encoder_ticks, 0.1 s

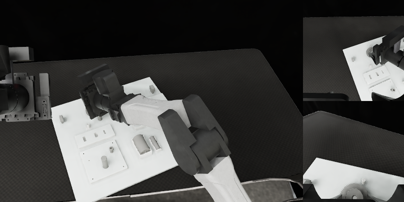R joints 37 143 109 5 0 1, 529 149 28, 70 53 -47, 60 -80 -2, 48. L joints 1 73 71 -41 1 1, 341 255 213, 74 0 -68, -1 -100 0, 74. Camera -114 1 711, 69 -4 -72, -6 -100 0
2469,3670,3292,2107,2043,2060,48,2058,2881,2860,1586,2054,2060,74

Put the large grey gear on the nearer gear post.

2467,3611,3281,2120,2045,2061,49,2058,2881,2860,1586,2054,2060,74
